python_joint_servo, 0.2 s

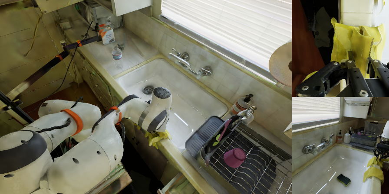R joints -134 58 96 -152 -70 116 105, 333 -201 215, 1 0 -100, 100 2 1, 21. Camera 60 -463 1006, 36 50 -79, 81 -59 0
arm.servo_j([-2.333, 1.020, 1.681, -2.657, -1.227, 2.028, 1.831])
arm.gripper.move(0.021)

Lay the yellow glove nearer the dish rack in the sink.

arm.servo_j([-2.336, 1.021, 1.694, -2.654, -1.217, 2.017, 1.825])
arm.gripper.move(0.000)
